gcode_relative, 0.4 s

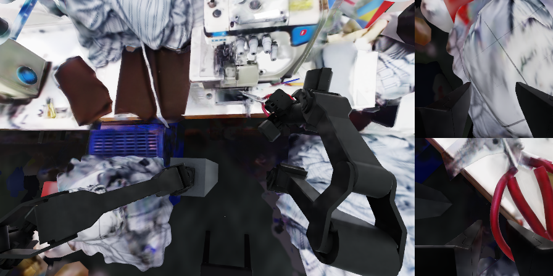R 224 -151 29, 24 27 -93, 71 -70 -2, 24. L -194 590 122, -12 30 -95, 88 -41 -24, 44. Camera 35 2 615, 18 13 -97, 4 -99 -13

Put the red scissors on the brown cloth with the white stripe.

T1 G91 G1 X3.5 Y2.6 Z-12.6 A0.1 B0.0 C0.5 S24.2
T2 G91 G1 X0.0 Y0.0 Z0.0 A0.0 B0.0 C0.0 S45.0
